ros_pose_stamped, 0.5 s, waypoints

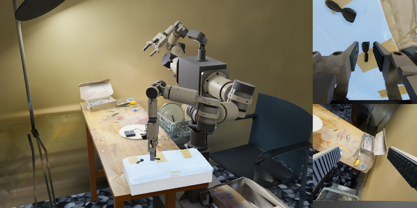R 178 -514 391, 76 4 -64, 34 -88 34, 76. L 468 444 99, 0 0 -100, -52 -85 0, 26. Camera 901 1678 835, -32 -88 -34, -94 34 0
right_pose: {position: {x: 0.1784, y: -0.5139, z: 0.3906}, orientation: {x: 0.876, y: 0.232, z: 0.414, w: 0.087}}
right_gripper: {position: 0.0756}
left_pose: {position: {x: 0.4678, y: 0.4444, z: 0.0993}, orientation: {x: -0.963, y: 0.270, z: 0.002, w: 0.001}}
left_gripper: {position: 0.0259}

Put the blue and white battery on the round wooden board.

right_pose: {position: {x: 0.2052, y: -0.4998, z: 0.3667}, orientation: {x: 0.906, y: 0.246, z: 0.337, w: 0.073}}
right_gripper: {position: 0.0317}
left_pose: {position: {x: 0.4564, y: 0.4432, z: 0.1384}, orientation: {x: -0.963, y: 0.269, z: 0.002, w: 0.001}}
left_gripper: {position: 0.0306}
